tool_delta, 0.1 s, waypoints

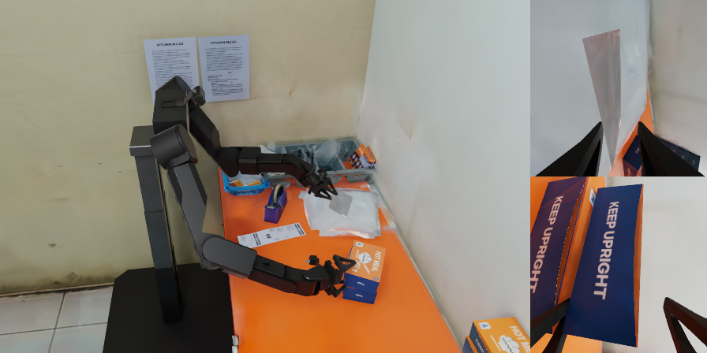R 281 1153 1114, 88 18 45, 17 -98 7, 88. L 284 1178 1583, 78 55 -30, 52 -83 -19, 33. Camera 1262, 0 56 83, 100 0 0

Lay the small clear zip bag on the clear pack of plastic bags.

R504504492530502498512 L502505513515500501513
